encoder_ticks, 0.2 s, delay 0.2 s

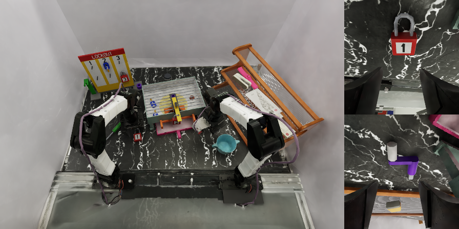R joints 24 95 66 -57 -3 -104, 300 -202 69, 5 7 -100, 78 62 8, 67. L joints -16 97 66 -63 2 -28, 231 216 66, -7 -1 -100, 22 -98 -1, 60. Camera -192 2 962, 51 2 -86, 1 -100 -2
2317,3133,2801,1404,2019,863,67,1868,3150,2804,1326,2065,1727,60

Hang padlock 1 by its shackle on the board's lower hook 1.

2312,3143,2784,1418,2036,862,68,1869,3150,2803,1332,2064,1727,60
